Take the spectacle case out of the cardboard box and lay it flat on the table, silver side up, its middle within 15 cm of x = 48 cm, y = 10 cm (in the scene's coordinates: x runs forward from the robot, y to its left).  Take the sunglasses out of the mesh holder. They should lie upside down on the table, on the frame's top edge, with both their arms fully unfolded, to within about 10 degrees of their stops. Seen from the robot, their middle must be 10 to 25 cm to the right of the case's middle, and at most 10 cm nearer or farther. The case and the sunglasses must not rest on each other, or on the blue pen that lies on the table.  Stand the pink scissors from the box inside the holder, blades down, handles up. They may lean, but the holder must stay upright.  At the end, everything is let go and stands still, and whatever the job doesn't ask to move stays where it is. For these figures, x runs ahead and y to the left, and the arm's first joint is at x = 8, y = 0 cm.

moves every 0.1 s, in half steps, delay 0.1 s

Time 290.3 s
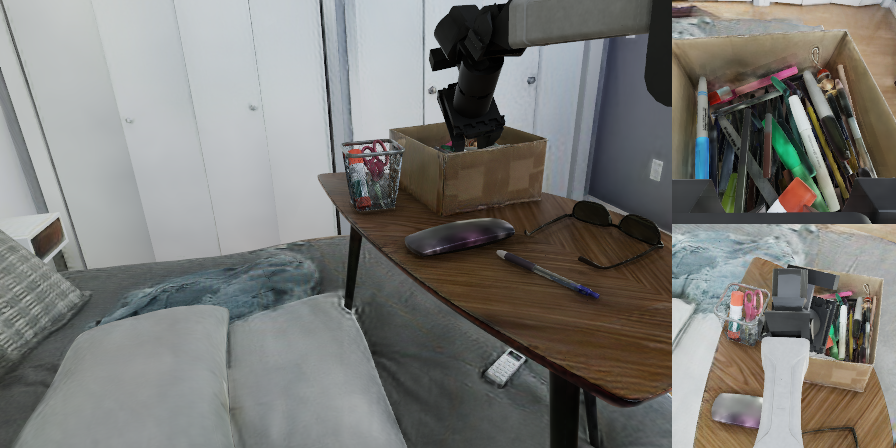C523 R556556444507570571599486504032

R517496502501504494500
R512496503
R509494506
R508496504
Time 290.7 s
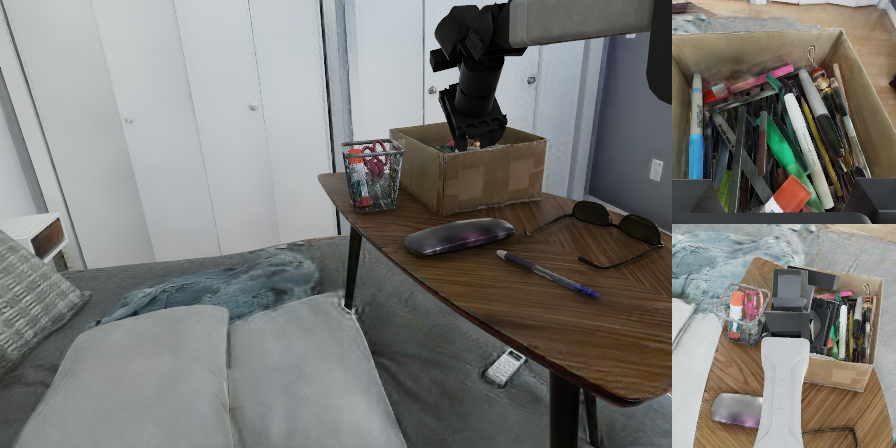C523 R557556444509570571599483504032

R505496504
R504496505
R502496503
R501498504
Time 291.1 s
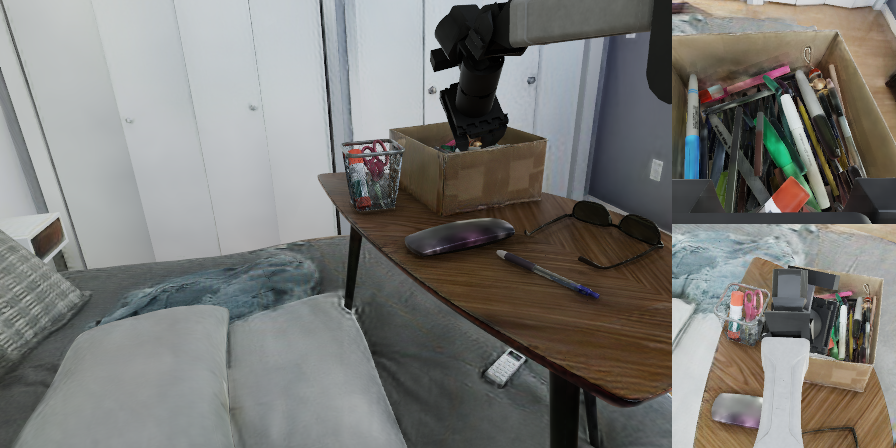C523 R558555444510570571598483503032

hold
R500504500
R499506498
R499508498
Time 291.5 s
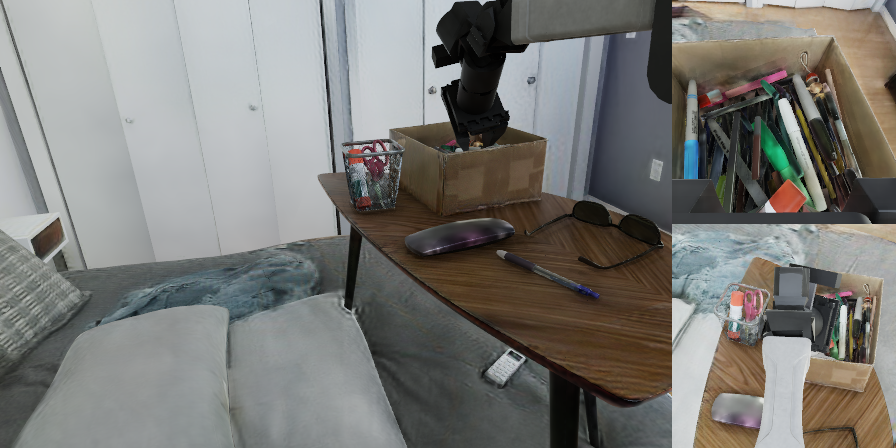C523 R558554444510569571599483502032

R499508498
R499508498
R499508498
R499508498
R499508498
R500508503500504503500
R502508506500508507500
R502508509502512509500
R502510513503514510500
R501512512502512509500
R500526507499510506500
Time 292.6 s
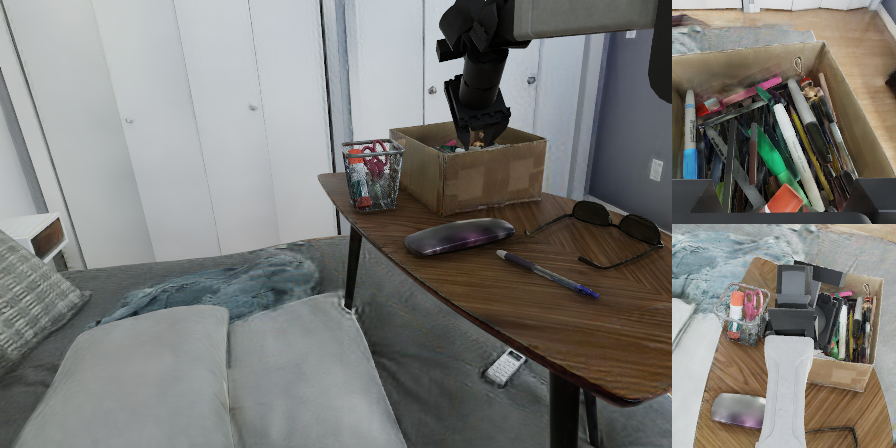C523 R559552446510568573599487498032

R500536503497508502500
R500542503496506501500
R501544502496506498500
R501546502496504498500
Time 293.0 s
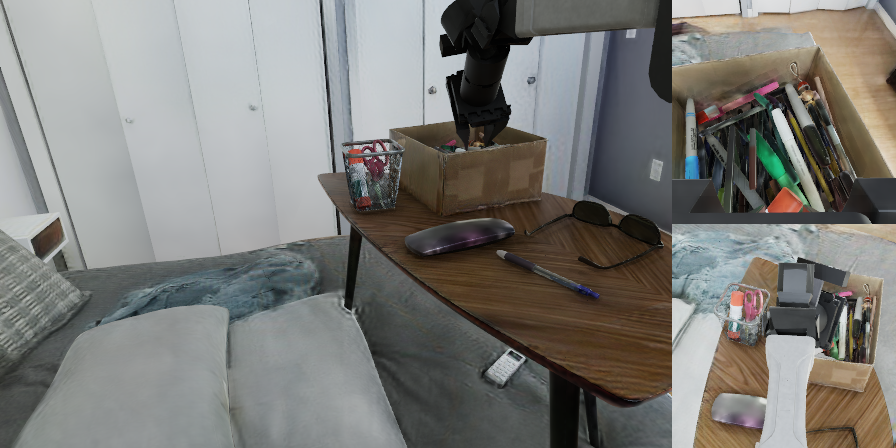C523 R559551446510567573599489496032

R502550499493504498500
R504552495492504496500
R502550496492504496500
R504552495492504496500
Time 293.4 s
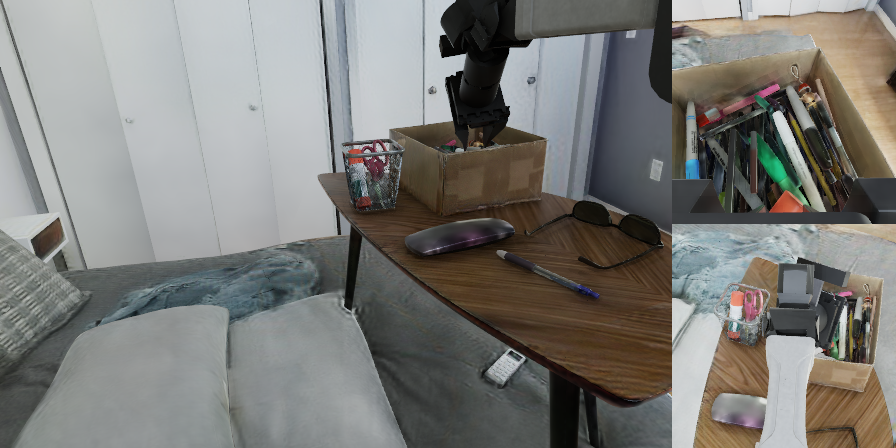C523 R558551447510567574599490496032

R502552496492504496500
R502554496492504496500
R502552496493504498500
R502552496492504496500
R505550494492504496500
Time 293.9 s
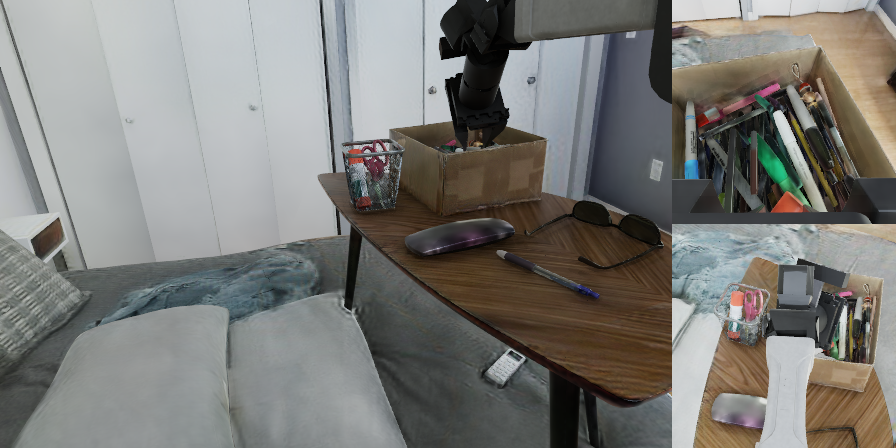C523 R558553447510567574599490496032

R504544495493504498500
R504544495492504496500
R502536496495504496500
R502528499
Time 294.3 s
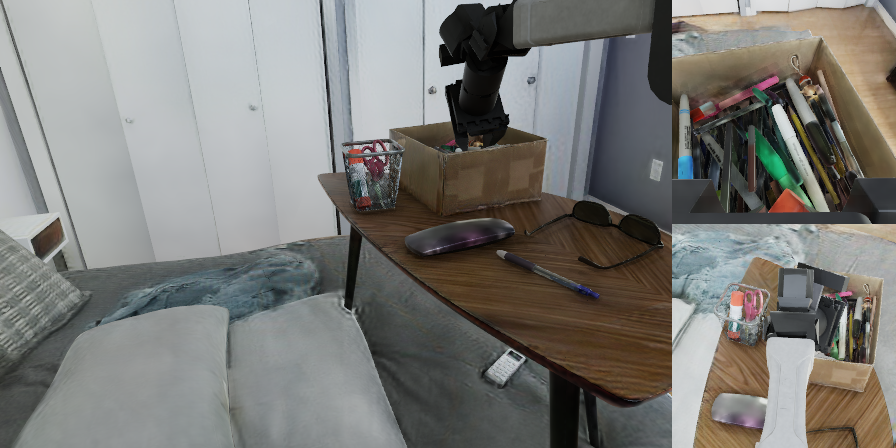C523 R559556446512568573599489495032

R499516498
R498514497
R499514498
R499512498
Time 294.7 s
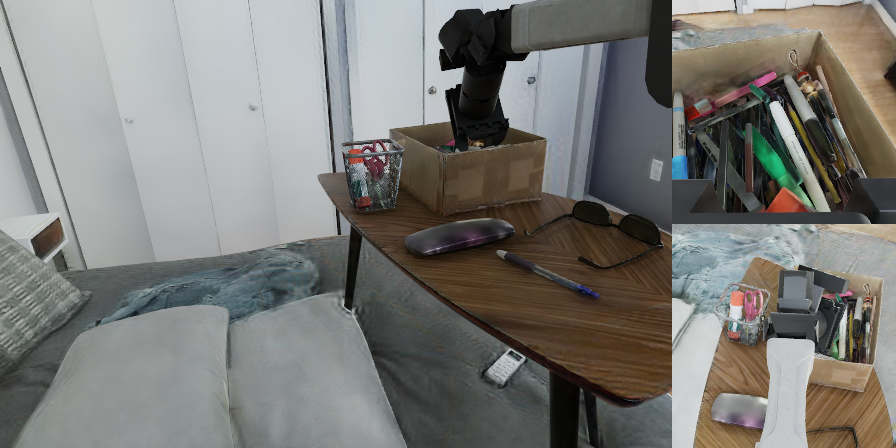C523 R559557447512568572599489494032

R499514498
R499512498
R500512497
R500512497
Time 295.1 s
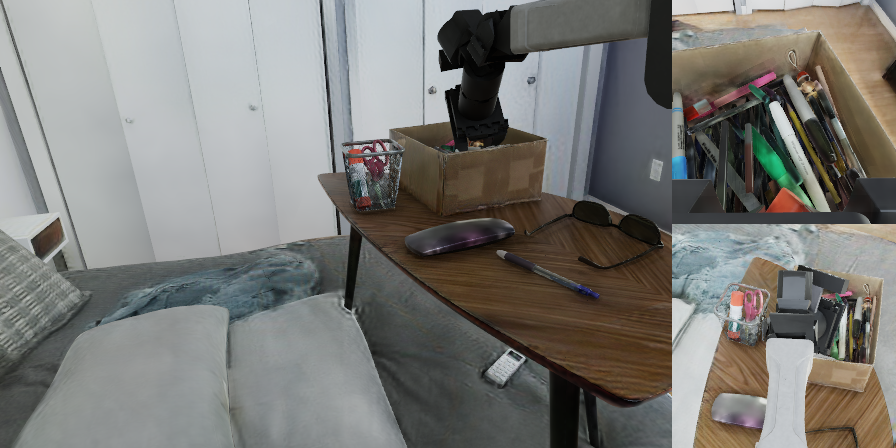C523 R559557447513568572599488493032

R500512497
R500512497
R503510498
R504510499
R507508500
R510508500
R511508502
R514506502
R517506502
R519506506
R522506506
R525504506
R526504508
R529504508
R532502509
R533500510
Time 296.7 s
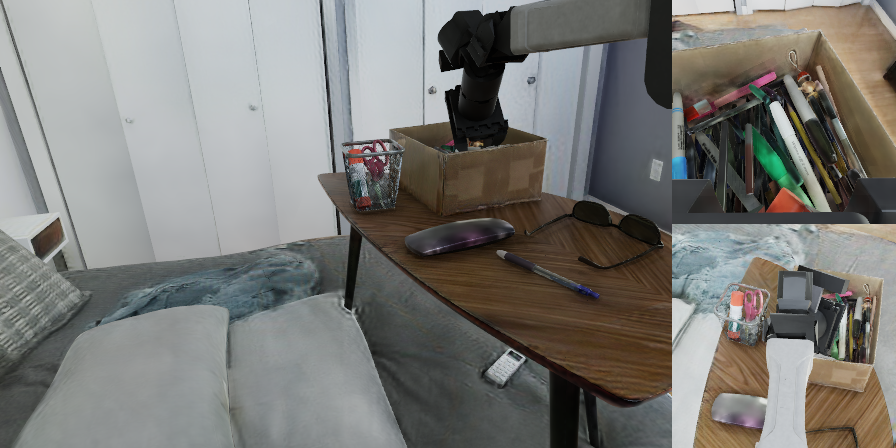C523 R559557447513568572599489493033

R536500511
R538496514
R541494514
R542492516
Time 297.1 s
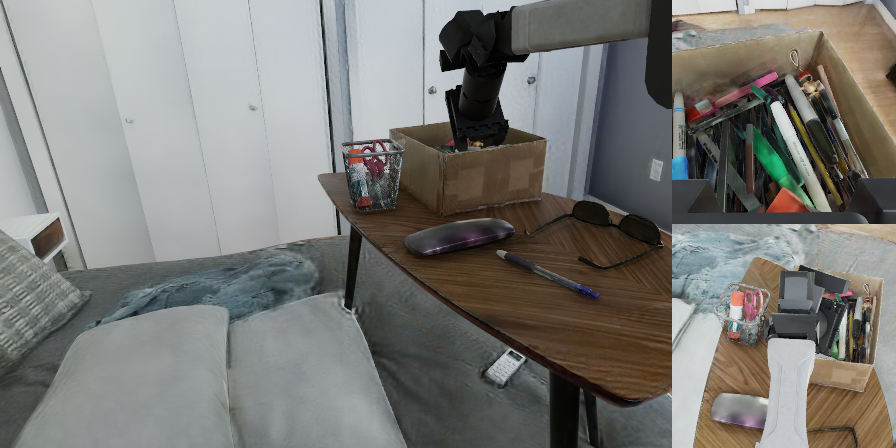C523 R559557447511568572599490494033

R545492516
R548490517
R550490520
R553488520
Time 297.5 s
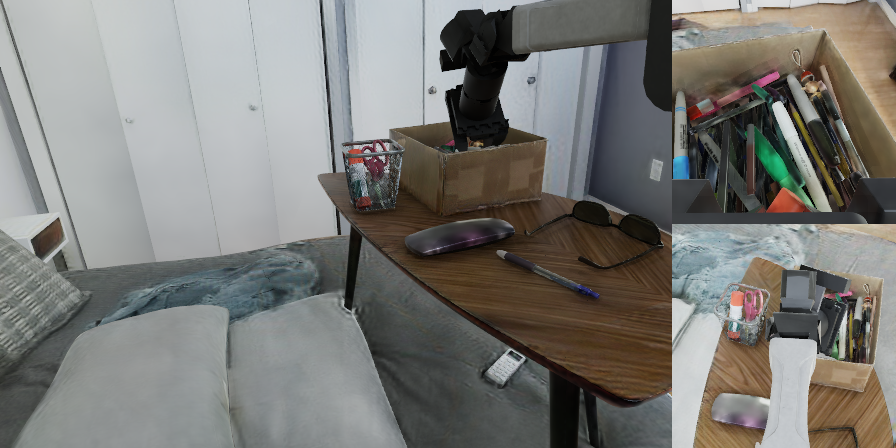C523 R559557447510569572599490495034

R553488520502504496500
R554486519504504495500
R557486519504504495500
R560486520502504493500
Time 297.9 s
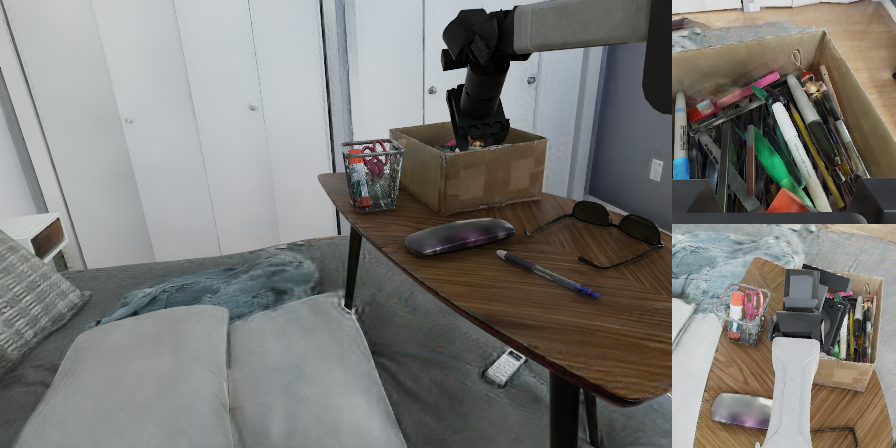C523 R559557448509569572600491496034

R560484517502506493500
R562482518502506493500
R564480519504506492500
R566480520504506492500
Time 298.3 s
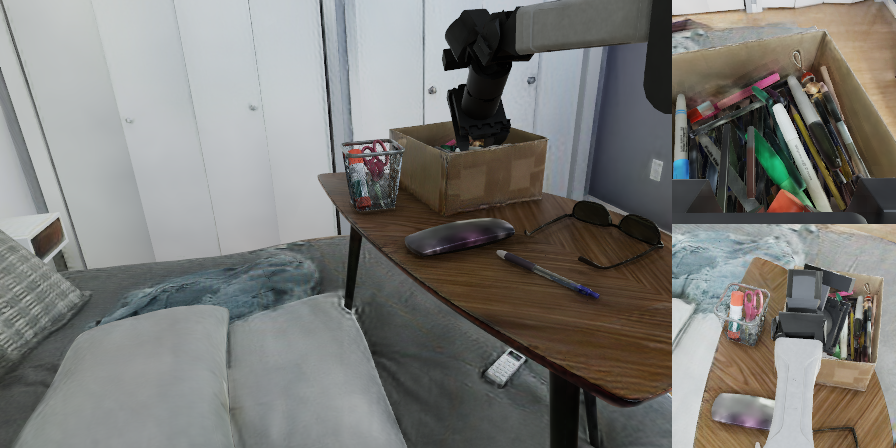C523 R559557449507569572600492497034

R566478520503508490500
R563480517503508490500
R560480517504508489500
R560480517506508491500
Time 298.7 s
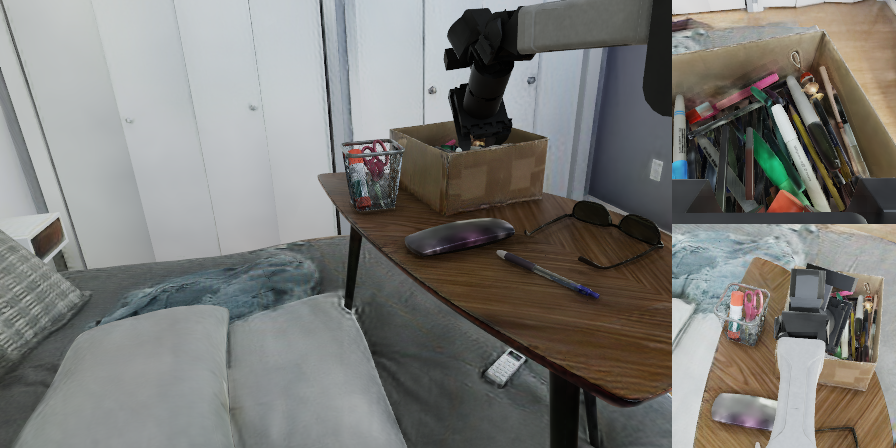C523 R560557449507569572600492498034

R559480515506508491500
R561480514503508490500
R500500500500500500500
R500500500
